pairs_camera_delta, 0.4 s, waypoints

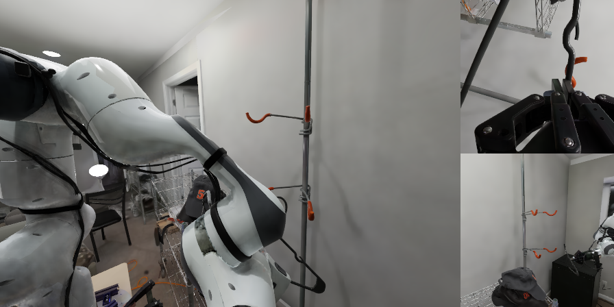R 63 252 525, 14 12 98, -16 -98 14, 7. Camera 444, -4 -99 -15

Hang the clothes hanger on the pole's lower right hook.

position x=+78 y=+63 z=-20 rotation rx=+8.2 ry=+14.3 rz=-6.3 grip=-7
